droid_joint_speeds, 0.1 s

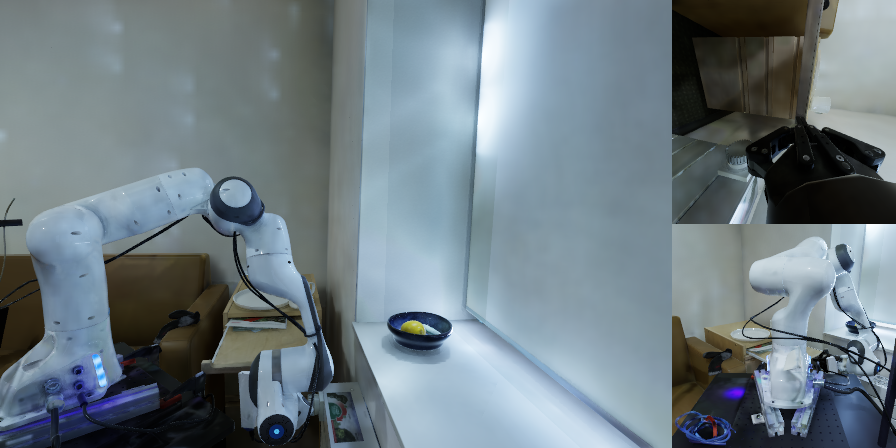R joints -22 69 -25 -114 104 79 -89, 443 -151 154, 70 68 -21, 14 15 98, 0. Camera -207 -845 719, 79 60 -13, 61 -80 0

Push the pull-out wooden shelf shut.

[0.08, 0.02, 0.28, 0.09, 0.23, 0.09, 0.02, 1.00]
